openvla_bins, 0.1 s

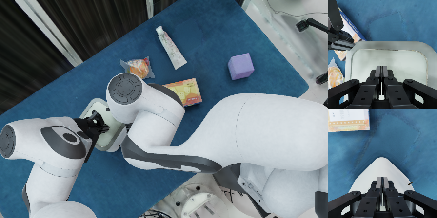R -112 28 902, -10 21 97, 20 96 -19, 1. L -189 60 894, 42 -2 91, -45 86 23, 1. Camera 1075, 0 -20 -98

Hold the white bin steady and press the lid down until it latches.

128 128 128 128 128 128 0 128 127 123 128 128 128 0
